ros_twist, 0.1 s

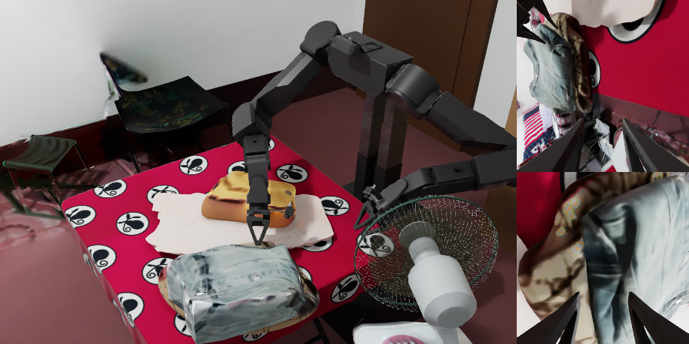R 517 149 80, 39 55 -73, 42 60 68, 48. L 265 308 117, 76 -21 -62, -60 16 -79, 39. Camera 1260 1243 1230, -46 -68 -56, -83 56 0

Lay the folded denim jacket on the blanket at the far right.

right_twist: {linear: {x: 0.027, y: 0.025, z: -0.016}, angular: {x: -0.02, y: 0.01, z: -0.01}}
right_gripper: {position: 0.049}
left_twist: {linear: {x: 0.000, y: 0.000, z: 0.000}, angular: {x: 0.00, y: 0.00, z: 0.00}}
left_gripper: {position: 0.038}
